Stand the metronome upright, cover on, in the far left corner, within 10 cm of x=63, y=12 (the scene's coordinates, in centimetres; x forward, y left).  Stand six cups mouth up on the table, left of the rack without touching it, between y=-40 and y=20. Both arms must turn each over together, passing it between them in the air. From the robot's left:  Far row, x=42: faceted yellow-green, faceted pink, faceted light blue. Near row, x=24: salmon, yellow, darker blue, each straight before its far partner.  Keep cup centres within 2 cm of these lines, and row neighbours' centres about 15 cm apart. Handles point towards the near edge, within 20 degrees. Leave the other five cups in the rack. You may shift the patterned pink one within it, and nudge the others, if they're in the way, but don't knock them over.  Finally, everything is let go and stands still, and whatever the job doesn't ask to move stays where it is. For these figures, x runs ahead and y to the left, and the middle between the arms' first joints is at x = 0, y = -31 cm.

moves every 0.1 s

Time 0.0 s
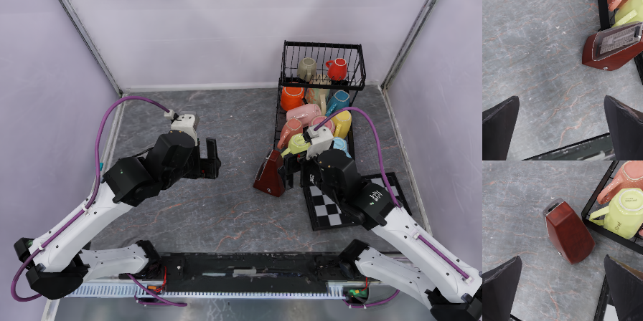C560 R527676347456543579589516542088 L467668348529560574596482477087

R517503496493502497500 L515502504503501501500
R534506492486505495500 L530503508506503501500
R557502493480510493500 L552509511509506503500
R567491492478512494500 L565511516512507503500
R571486493477513494500 L572511519514507503500
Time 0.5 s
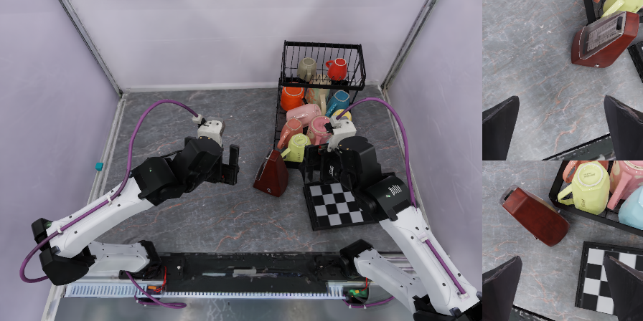C560 R542677348468556577595517527088 L479674347532561572594487469087

R570490492476512494500 L573509520516508503500
R559495494478510495500 L571507520516507502500
R549495496482508497500 L570505520516507501500
R526496494489502498500 L556504521513505499500
R509495493495498499500 L544502522511502497500
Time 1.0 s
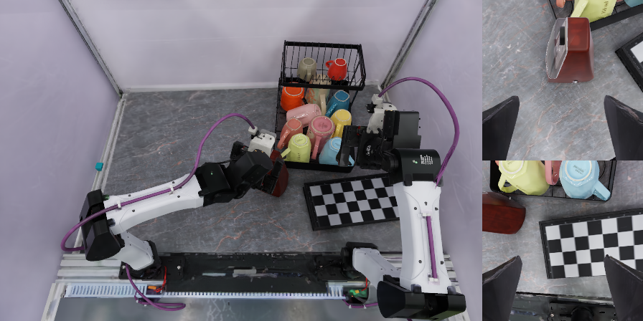C560 R568674350489575565599514500088 L506689351536559572589502454087

R498496493498496500500 L526490519509500495500
R497494495500497500500 L516481514508498493500
R497492497502497500500 L509477512508498493500
R498491498502497500500 L507477510507498494500
R498492499502498500500 L506478510506498495500
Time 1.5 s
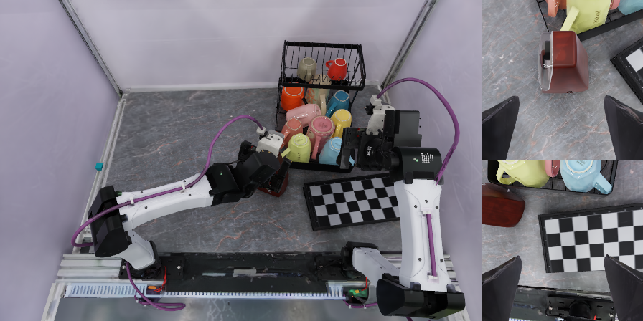C560 R568674349488577563599514502088 L510690353538556574588502453087

R499494500 L505480509506497495500
R499497500 L504482507505498495500
L503487505504498497500
L501493503
L500495501
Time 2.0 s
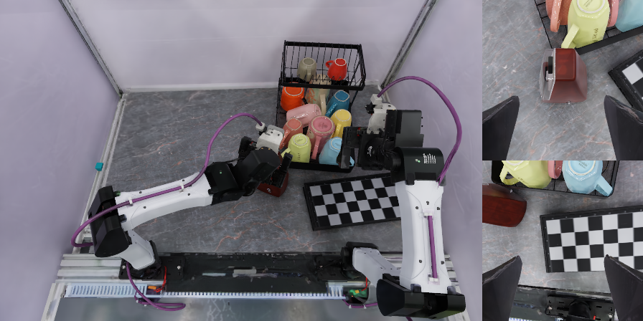C560 R567672348487576564599514503088 L511686355538551577590501456087

hold
L500502499
L500503498
L500503498
L500503498
L500503499
L499503499
L500502499
L500503498
L500502499
L505511507500501499500
L510521516
L512530521
L512541523
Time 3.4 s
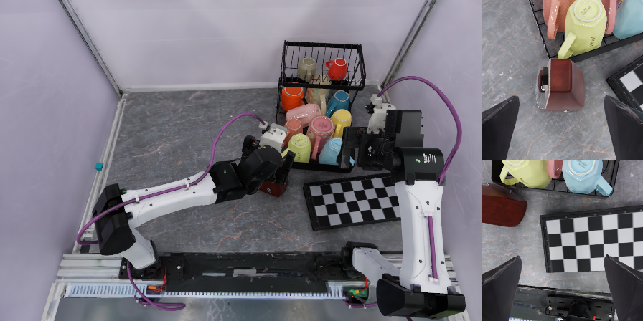C560 R567672348487576564599514503088 L514689358538550578590501456087

L507544521
L506540518499501500500
L505526513
L505515509
L503507505
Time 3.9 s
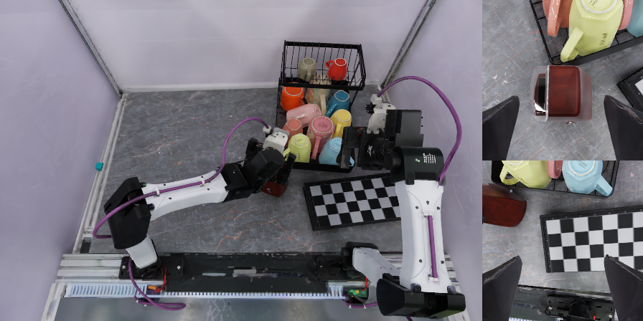C560 R567672349487576564599514503088 L516699363537551578590502456087

L501505504
L499507503
L499508502
L498508502
L499506501
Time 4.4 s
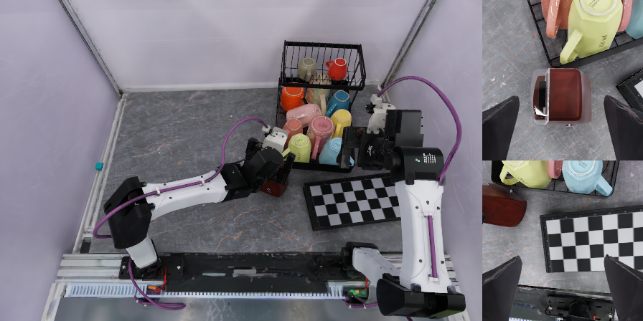C560 R567672349487576564599514503088 L516700364538551577589501455087

L500503500
hold
hold
hold
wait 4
L499500500500499501460
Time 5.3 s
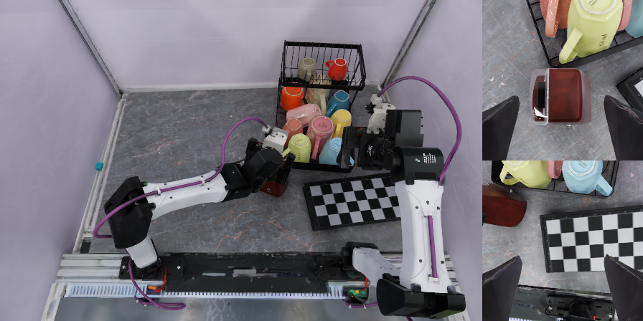C560 R567672349487576564599514503088 L516700364539551577589501455082

L499501500500499501460
L499500500500499501460
L500500500499500500460
L500500500499500500460
L500500499499500500460
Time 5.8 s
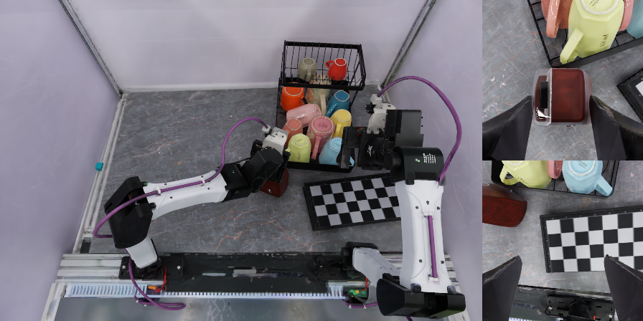C560 R567672349487576564599514503088 L516700364538551577589501455057

L498487498498500502490
L495474497498500504490
L494456498498500503490
L494439499500499500490
L479436501503497495490
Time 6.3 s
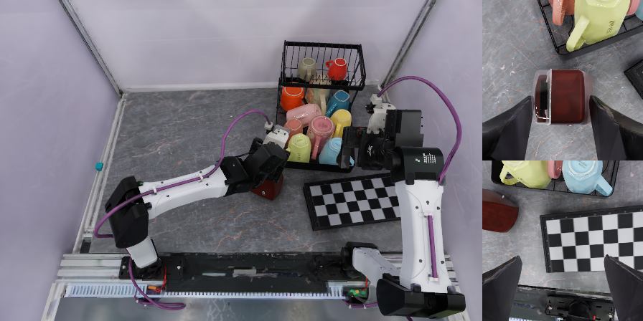C560 R567672349487576564599514503088 L513697362533559573589507454057

L465435504506494491490
L442445503507492490490
L425450501508490490490
L419457502508490490490
L421462503508491491490
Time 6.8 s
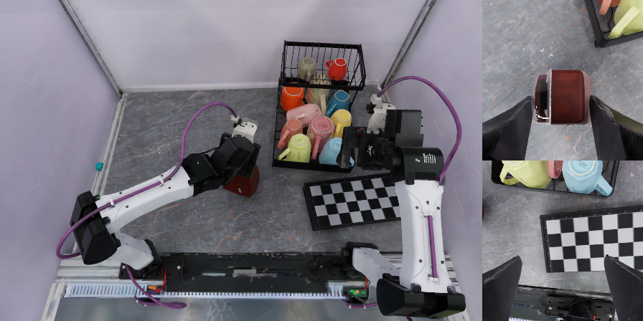C560 R567672349487576564599514503088 L489689361526559576593506464057

L428466513508493491490
L432469520508494492490
L436471532509495492490
L440472538510497493490
L444472545511498493490
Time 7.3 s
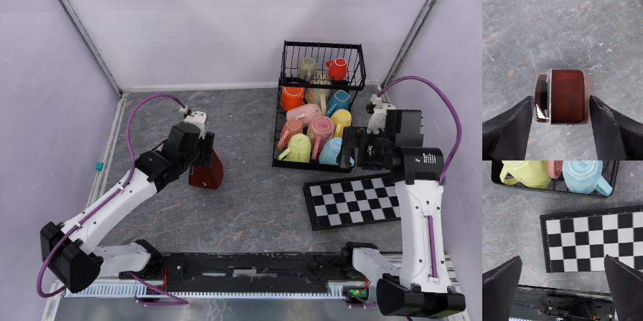C560 R567672349487576564599514503088 L457689369515562577598504478057

L449469551513500493490
L455466559515501493490
L459465566516502494490
L462464573517502495490
L463455577519502495490
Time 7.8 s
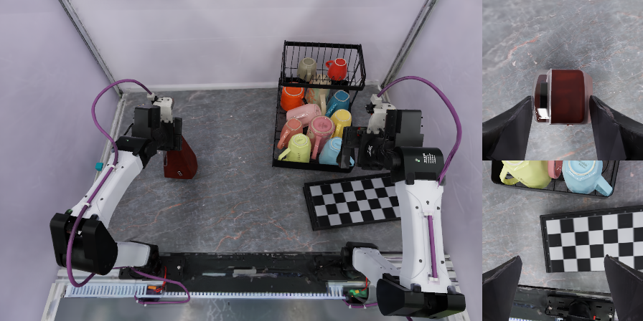C560 R567672349487576564599514503088 L435695384508567574599502488057

L462447582522502496490
L461445584523501497490
R492507514498505500500 L459447584523501498490
R485513528495510499500 L458451581521501499490
R471523545491512498500 L457452579520501500490
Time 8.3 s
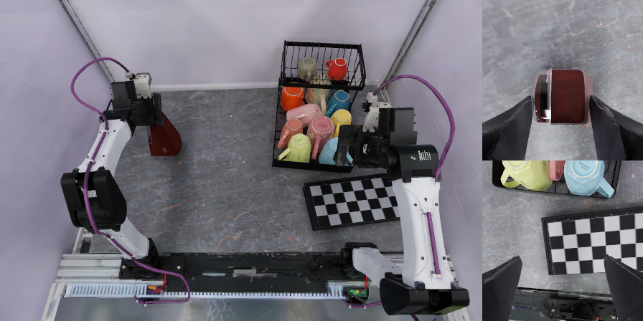C560 R564674352489577562599514501088 L414697410504566575600498496057

R463531557488515498500 L456452579519501500490
R460534561487517497500 L458451574519501501490
R460532560489518496500 L461452568518501501490
R462527556493517496500 L469456556517501502490
R463524554495515497500 L476459548517502502490
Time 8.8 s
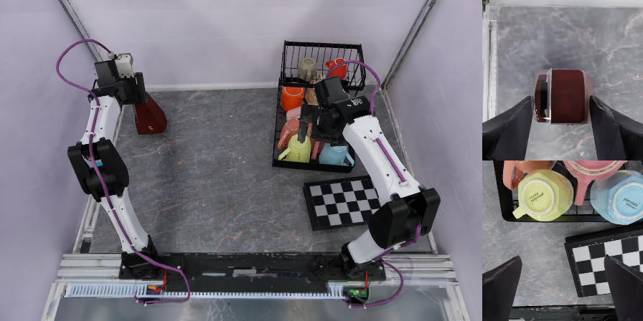C560 R546689375499589546599508487088 L396698434500562578600499501056

R475529542496511497500 L487470533516503501490
R487533531497508497500 L495479522515503501490
R498524513498505498500 L500474516514503501490
R501511505500503498500 L501474514514503501490
R502505500 L501473511511503501490
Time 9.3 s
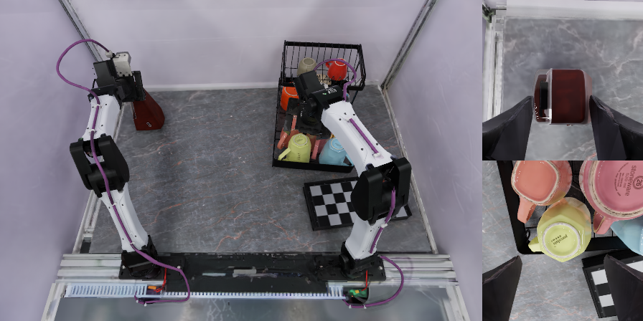C560 R541697386503590544598506481088 L394700438500560580600499501057

R503505497499502498500 L501473510511503501490
R504505496498502498500 L501473509511503501490
R504505495498502498500 L502473509511503501490
R503505495498502498500 L501473509510503501490
R503506495 L501474508509502500490
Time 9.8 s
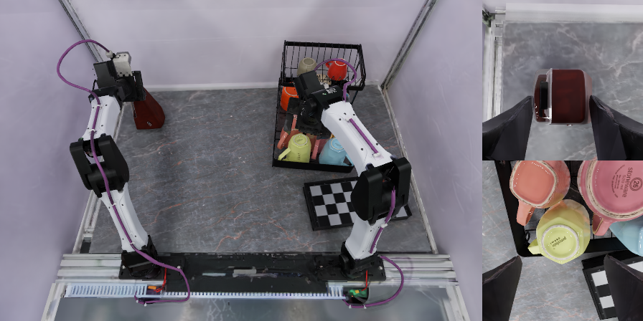C560 R541697386504590544598506479088 L394700439501558581600499500057

R502505495 L501474507508502501490
R501503496 L500475506508501501490
R500501497 L499475506508500502490
R499500497 L498477505507500502490
R499500498 L498480503505499502490
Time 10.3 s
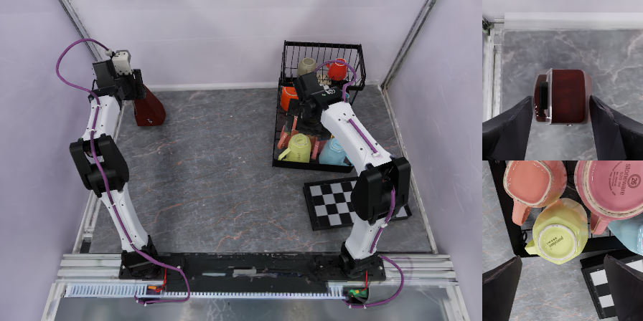C560 R542698385505590543597505478088 L394698441503555584600498498057

R499500498 L498483501504499501490
L499486500503499501490
L499489500
L499494501
L499499501
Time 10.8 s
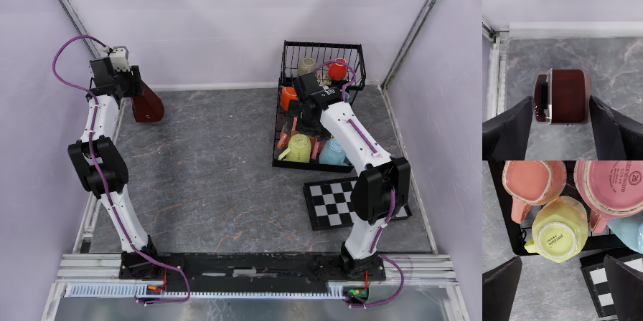C560 R542698385506590543598504478088 L394693441502552586600499498057

L498502501
L499503501
L499503501
L499503501
L499502501
L499502500
L499503500
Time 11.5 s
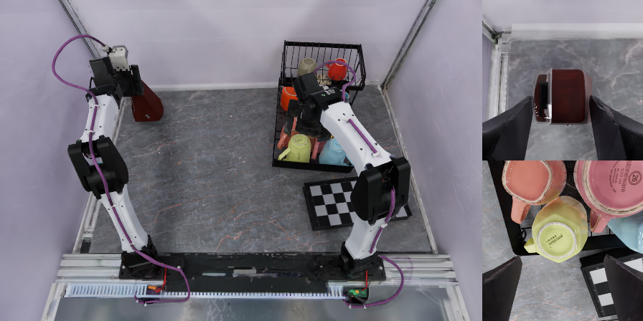C560 R542698385506590543598504478088 L394692441501551586600500499057

L500504500
L500505500
L500505500
L500509501
L500513502500501500490
L500519501
L500526500499500500490
L501527498
L501524497497500499490
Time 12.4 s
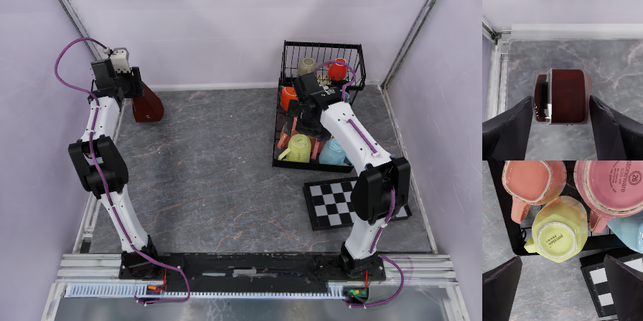C560 R542698385506590543598504478088 L394695441501551586600500499057

L501517498
L501513499
L501513499
L501514498
L501514498
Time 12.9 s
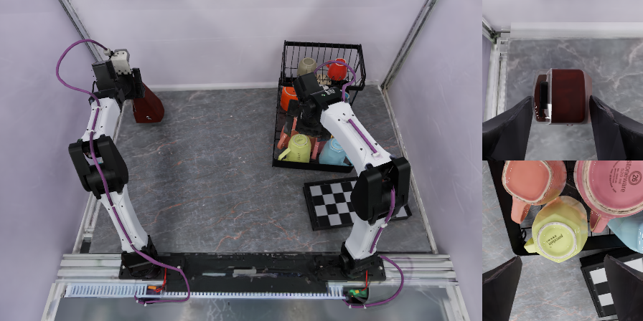C560 R542698385506590543598504478088 L394697441501551586600500499057

L501511498
L501506499
L500503500
hold
hold
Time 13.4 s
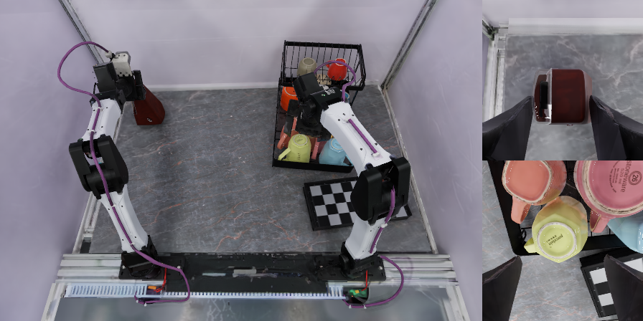C560 R542698385506590543598504478088 L394698441501551586600500499057

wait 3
R498511500497499499500 L500504500
R497523500494499498500 L500506501
R496535500490499496500 L500508501
R495543500488499495500 L500510501
R497543499488500495500 L500512500
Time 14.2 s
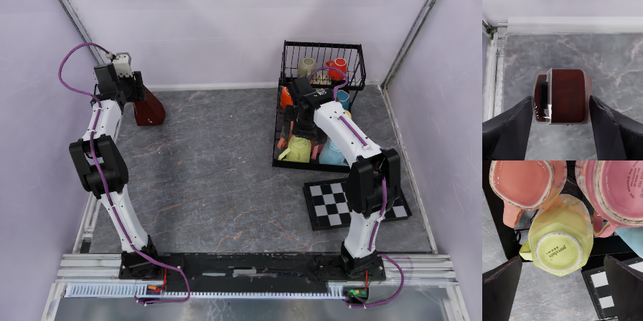C560 R540707385508594534598499479088 L394700441501551586600500499057

R499537499490500496500 L500514500
R501522499494501497500 L500510500
R501511499497501498500 L500509499
R501504499499501499460 L501509498497501499531
R501502499499501499460 L501509498497501499531
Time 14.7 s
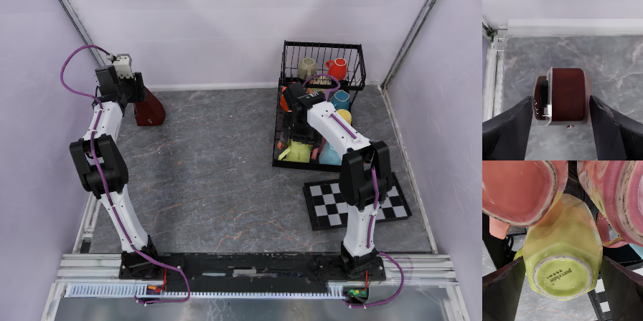C560 R540714385510595528598495480077 L394700442501548588600501499070

R502502499499501499460 L501509497497501499530
R501502499499501499460 L502515493494501499500
R501502499499501499460 L502518491492500498500
R501502499499501499460 L502518491492500498500
R502502499 L502518491492500498500
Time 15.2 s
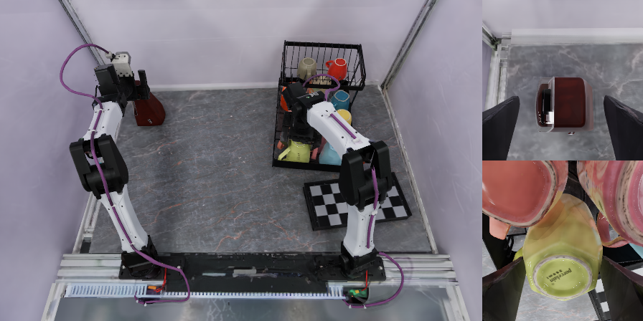C560 R540714385511595528598495479077 L393698443501546589600501499086

R503491498502508501490 L502508476492501498500
R504479496505515502490 L502496463493501498500
R503460493511514506490 L504481448494501497500
R501441491517510509490 L505462440498501497500
R495423483524502519490 L522453442500504488500
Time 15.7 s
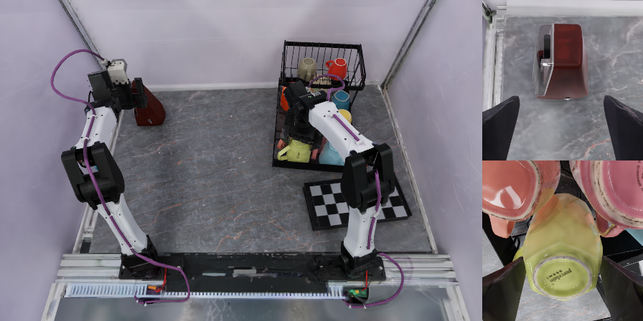C560 R540709384511594532595500468077 L394695429503552585600497498086

R491413476529496528490 L539458444499506478500
R481422474530491537490 L556472449496509467492
R471434476528488542490 L567485450492511459492
R463447485528486545490 L571490451490512455489
R458451491528485547490 L573486450490512454494
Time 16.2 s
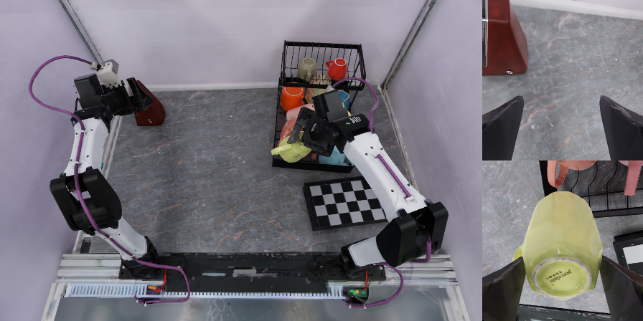C560 R535689370476580555588542478077 L411681411529547584592462489076

R455446490528483550490 L575480449490512454491
R454435488529482551490 L576475449490513455494
R455422483528480552490 L576471450489515457493
R457413478528478552490 L577470451489517458500
R461410471526475551490 L575469451487519460500
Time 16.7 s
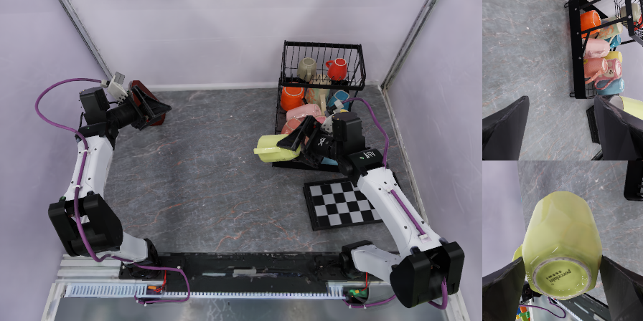C560 R523680362435548560557582496077 L435673393560534573561422486066

R465410465525474549490 L573469449486520462500
R473421467522477540490 L570466449485521464500
R479432469520480532490 L568465448484522466500
R487445476519485522490 L566464449483523468500
R493456481517489515490 L563464449483523470500
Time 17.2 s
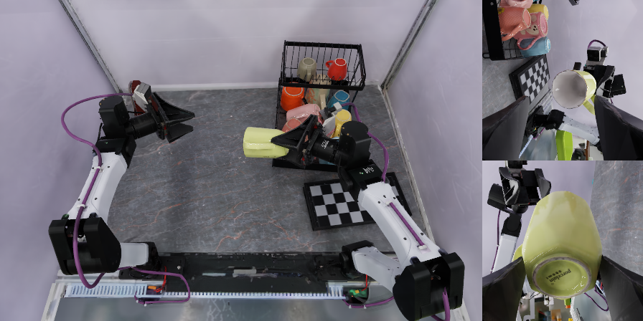C560 R515666356415515551522597509077 L461661375585515550521403492066

R497464485516492510490 L561467451483523472500
R498469486515493507490 L558469452484522473500
R499473487515494506490 L554477464486519479500
R500475488514495505490 L549484476489515484500
R500477490514496504490 L532489489493508490500
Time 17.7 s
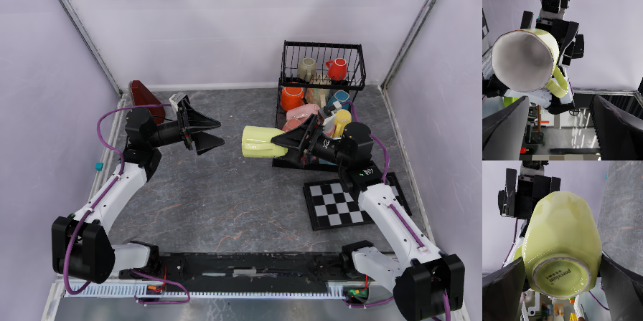C560 R514662354413508548517598514077 L482652358597497524495400506066

R501480494512498503490 L517498500494503495500
R500486498510499502490 L506503506495499497500
R501492502506500501490 L503505508497497499500
R500497503504501501490 L503506508497497499500
R501500504 L503508508497497500500
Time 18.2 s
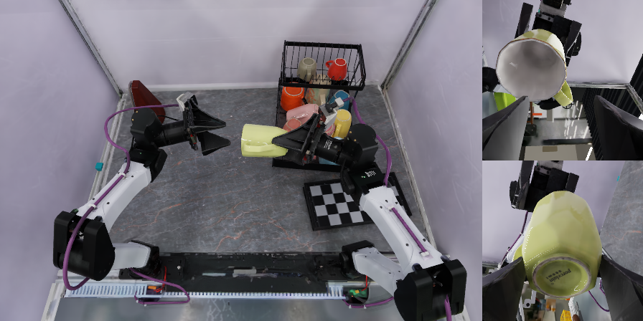C560 R514657352411501545513596524077 L485651357598494521492401509066

R500502504 L503508507497497500500
R501502504 L502507505
R500502504 L501504503
R500503503
R500503502
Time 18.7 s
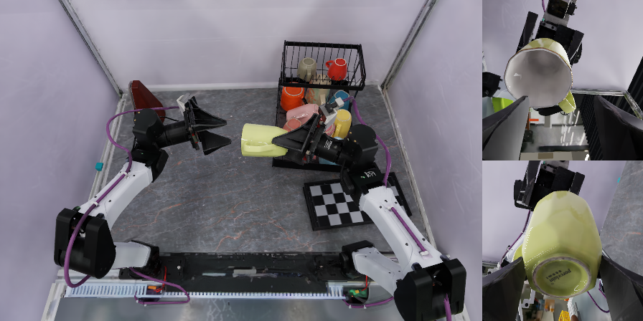C560 R514657352411500545513596525077 L485653360597495525492401511066

R500502502
R501502502
R500502502
R500501501
hold
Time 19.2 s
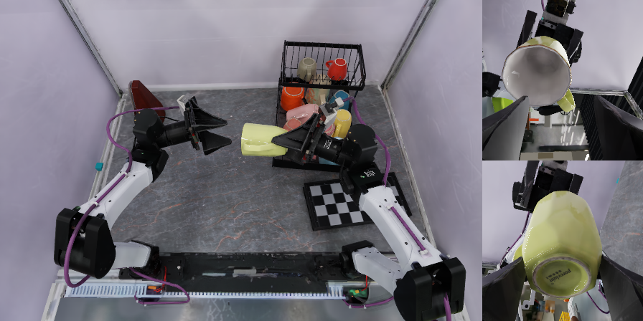C560 R514658352411501546513596524077 L485653359597495524492401511066

hold
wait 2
L510499501
L521498502500499500500
L529497503
L532493505
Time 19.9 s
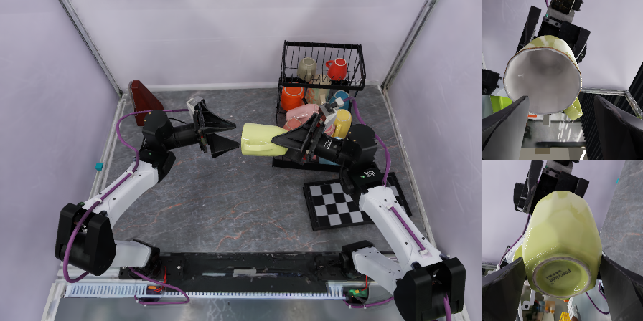C560 R514658353411501546513596524077 L492655358598496522493401514066

L528487507503496500500
L525485508503496500500
L523485507503497500500
L523487505502498500500
L516490505502498500460
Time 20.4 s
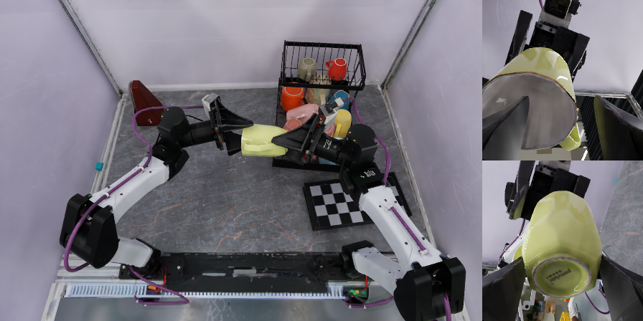C560 R514658353411501546513596523077 L501652358598495521492401512066

L508492505502497500460
L501492506502497500460
L499492506502497500472
L499493505502498500476
R500495499 L499496504501498501490
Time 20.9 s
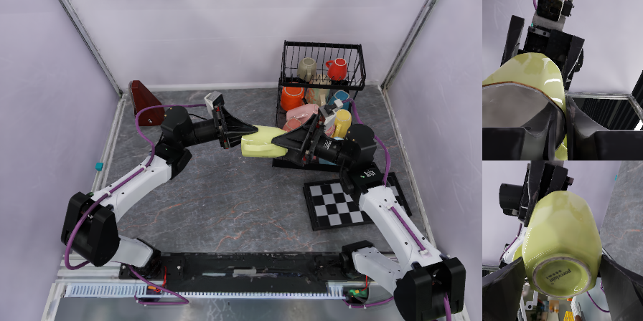C560 R514659352411503546514597520077 L503651358597494522492401510008

R500495500503500500490 L499497503500499501493
R500496500503500500490 L500498502499499501493
R500497500 L500499502499499501493
R501499498502499499514
R501500496501498499512
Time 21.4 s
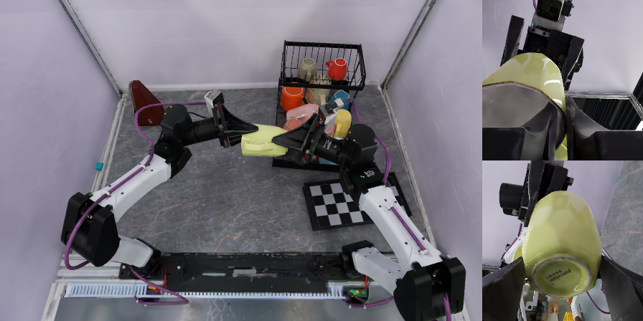C560 R514658353411502546513597521077 L504650358597494522492401509008

R518504497500501497511 L484507504499500503493
R534507499497504495500 L468509504502502504493
R535520517491514485500 L454523509506500512493
R524537531484522476500 L447534510511499519493
R506552543476526470500 L449539504516500525493
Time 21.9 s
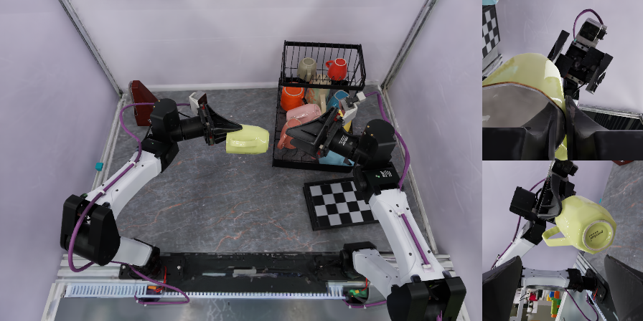C560 R523653357419506559526593526088 L491662367595512531508401514007

R500568550471530466500 L453537499520503528493
R503582551467533463494 L454531499523505529493
R509583548468535460494 L453528502526505530493
R516579539471536458494 L450531507525506531493
R521570531474535457500 L448537512524507533493
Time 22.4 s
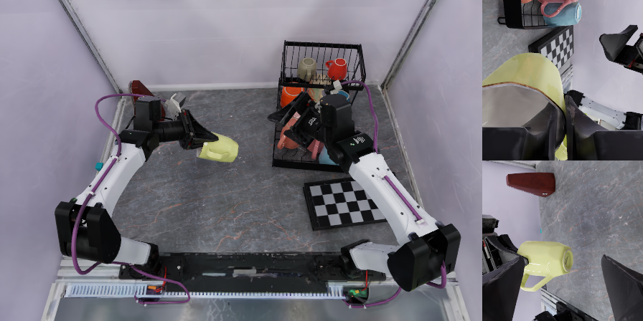C560 R518670377451546574560579490082 L472678371583542537546411497007

R526567524475534455500 L445538517522510534493
R530568518475534453500 L444539520520512535493
R534567511474534452500 L442536521519516535493
R537564504475534451500 L441533522518519536493
R537560503476532451500 L439529524516522536493
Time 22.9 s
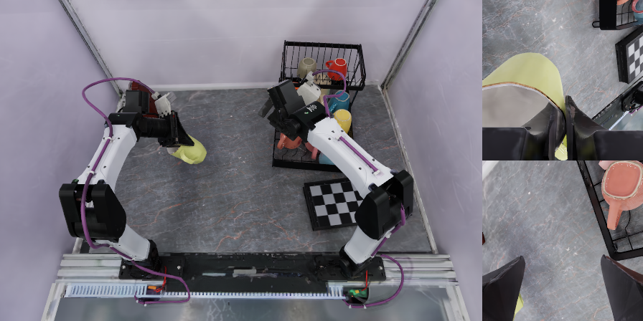C560 R518684391503570571578543454081 L450695379562569536578442477007

R537556502478530452500 L438527526515524536493
R538554503481524460500 L436525528514525536493
R541553502484518468500 L435525529513525537493
R541538492487512476500 L439523530512523534493
R534521487490508482500 L444522531512521531493
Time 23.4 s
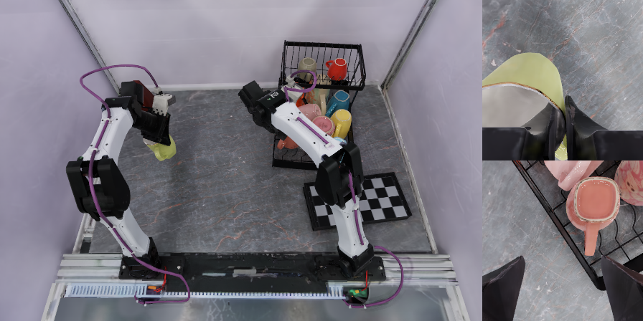C560 R521701398537573558575512436081 L427707388536588531585482451007

R528509486492506486500 L460524524509515521493
R525507486493506488500 L475528517507510513493
R525510485492505488500 L487518515508506506493
R525513484491505488500 L495511513507503502493
R522513484491504489500 L497503512507502500493
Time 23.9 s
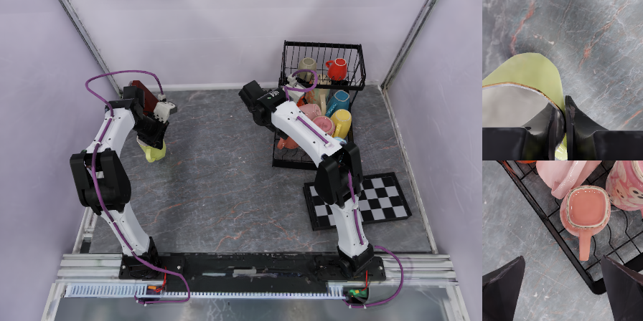C560 R524700398542571557573510433081 L419716390525593528581496441007

R518512485491503491500 L498499513507501499493
R513508486492501493500 L499499512507500499493
R509504488494500495500 L499499511506500499493
R506501492496500497500 L500499510505500499493
R503500495497500498500 L500498507504500498493
